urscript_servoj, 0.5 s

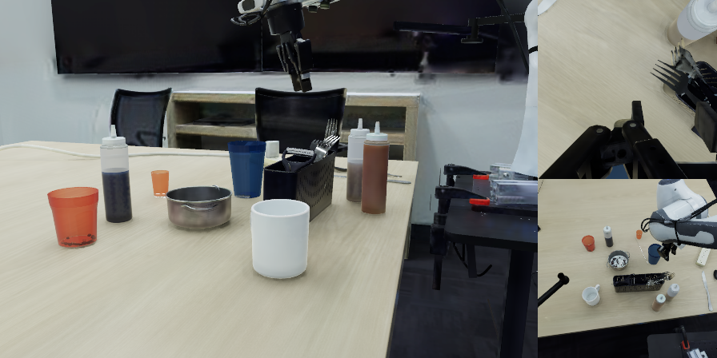R joints 14 13 11 -113 -8 111 -13, 488 198 241, -20 -19 -96, -65 76 -1, 44. Camera 144 1145 257, 40 -89 -21, -91 -41 0
servoj([0.2399, 0.2344, 0.1941, -1.9734, -0.1342, 1.9426, -0.2306])
rq_move(125)

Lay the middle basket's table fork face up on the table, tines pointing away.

servoj([0.3765, 0.0209, 0.3333, -2.3705, -0.3148, 2.3654, -0.2892])
rq_move(127)
